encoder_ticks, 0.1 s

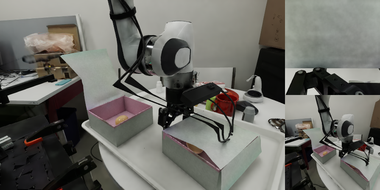R joints -25 40 10 -125 -27 163 -75, 516 -102 57, -2 -2 -100, -99 10 2, 82. Camera 142 -382 390, 59 71 -39, 75 -66 -6
1767,2505,2159,631,1738,3899,1198,82

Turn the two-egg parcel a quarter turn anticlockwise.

1680,2495,2187,609,1711,3907,1060,83
